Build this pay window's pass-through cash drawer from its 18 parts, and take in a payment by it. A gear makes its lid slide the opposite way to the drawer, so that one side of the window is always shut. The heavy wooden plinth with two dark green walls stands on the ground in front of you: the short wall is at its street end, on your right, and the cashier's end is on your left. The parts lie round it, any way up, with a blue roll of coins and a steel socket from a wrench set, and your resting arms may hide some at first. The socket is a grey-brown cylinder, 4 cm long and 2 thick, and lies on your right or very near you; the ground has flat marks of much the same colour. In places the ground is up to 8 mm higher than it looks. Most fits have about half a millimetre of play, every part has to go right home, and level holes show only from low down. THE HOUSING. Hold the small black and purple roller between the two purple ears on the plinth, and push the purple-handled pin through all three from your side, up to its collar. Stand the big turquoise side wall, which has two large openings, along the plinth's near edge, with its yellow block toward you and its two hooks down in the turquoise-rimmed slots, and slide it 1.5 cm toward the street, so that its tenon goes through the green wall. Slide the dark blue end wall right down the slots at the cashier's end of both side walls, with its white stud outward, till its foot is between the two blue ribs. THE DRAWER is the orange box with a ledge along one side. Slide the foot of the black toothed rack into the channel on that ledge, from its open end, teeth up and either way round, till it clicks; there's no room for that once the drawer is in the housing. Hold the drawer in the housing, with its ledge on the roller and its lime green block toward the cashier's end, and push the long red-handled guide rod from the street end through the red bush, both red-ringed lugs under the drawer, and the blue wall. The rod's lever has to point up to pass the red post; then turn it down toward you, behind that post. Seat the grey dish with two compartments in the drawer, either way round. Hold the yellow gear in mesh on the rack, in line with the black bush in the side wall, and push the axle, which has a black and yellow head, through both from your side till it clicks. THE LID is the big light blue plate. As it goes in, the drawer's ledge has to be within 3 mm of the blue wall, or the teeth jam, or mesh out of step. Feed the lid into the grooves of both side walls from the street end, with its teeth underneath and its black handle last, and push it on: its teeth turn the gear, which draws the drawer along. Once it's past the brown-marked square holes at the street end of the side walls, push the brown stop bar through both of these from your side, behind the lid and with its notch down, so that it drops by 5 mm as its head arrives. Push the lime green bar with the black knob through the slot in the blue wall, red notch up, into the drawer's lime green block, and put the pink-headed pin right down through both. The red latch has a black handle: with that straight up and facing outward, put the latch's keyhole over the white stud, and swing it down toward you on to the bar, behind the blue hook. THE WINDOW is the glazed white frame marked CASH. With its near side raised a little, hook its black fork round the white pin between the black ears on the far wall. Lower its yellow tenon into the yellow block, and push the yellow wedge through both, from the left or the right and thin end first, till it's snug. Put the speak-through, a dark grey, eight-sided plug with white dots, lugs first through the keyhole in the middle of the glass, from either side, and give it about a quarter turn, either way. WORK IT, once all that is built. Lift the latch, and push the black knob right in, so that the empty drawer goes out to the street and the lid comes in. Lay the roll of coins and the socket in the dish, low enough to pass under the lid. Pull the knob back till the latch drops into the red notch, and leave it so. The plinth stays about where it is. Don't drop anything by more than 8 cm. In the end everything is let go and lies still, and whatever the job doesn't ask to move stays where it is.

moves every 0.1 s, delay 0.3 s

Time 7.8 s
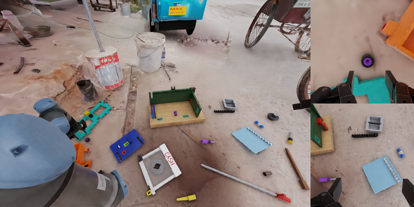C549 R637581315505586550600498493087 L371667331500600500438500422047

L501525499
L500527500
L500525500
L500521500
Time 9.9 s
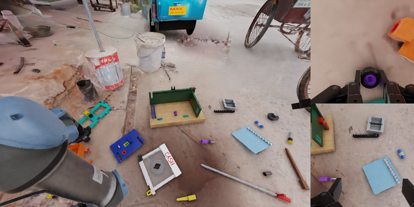C549 R635580318503587550600496500079 L371681331500600499438499422028

R451484541497465490500 L529471564521498509490
R447485538498465490500 L535469561522499507490
R446485537498464490500 L539467558522499505490
R444486533498464491500 L545465552522500502490
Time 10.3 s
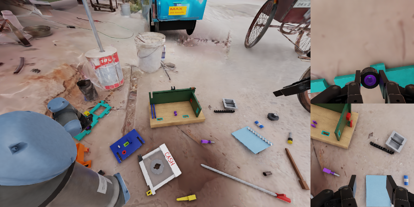C549 R619574333494589545589485542046 L377666348490598518439508421028

R442487531498464491500 L548463549522500501490
R438488527499463491500 L551461543522501499490
R437488525500463491500 L554461538521502498490
R436489521500464492500 L557460531521503496490
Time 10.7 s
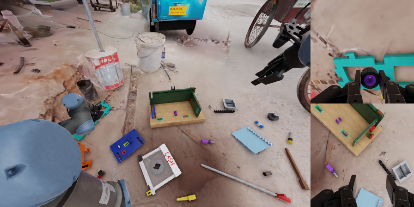C549 R599568346486592538559477577046 L391654370484588544439527425028

R435490519500464493500 L559459527521503496490
R433491515501464493500 L561458521520503494490
R431492513501463493500 L562458517519504493490
R430493508502463493500 L563457511519505492490
